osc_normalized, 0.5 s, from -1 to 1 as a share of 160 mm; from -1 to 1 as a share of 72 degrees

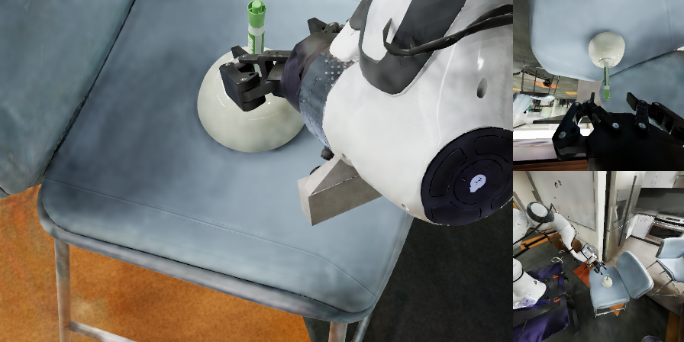R 595 -31 186, 37 -69 -62, 88 48 -1, 76. Camera 580 433 823, 3 -45 -89, -100 -8 0

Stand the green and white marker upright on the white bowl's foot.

[-0.001, -0.002, -0.003, 0.000, 0.000, 0.000, -0.70]
